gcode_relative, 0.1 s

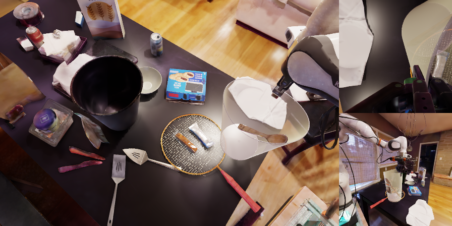R 435 -256 370, -2 0 -100, -13 99 0, 4. Camera 373 244 959, 35 -30 -89, -65 -76 0

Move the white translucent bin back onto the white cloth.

G91 G1 X5.2 Y-12.9 Z0.3 A0.0 B-0.1 C0.1 S0.3
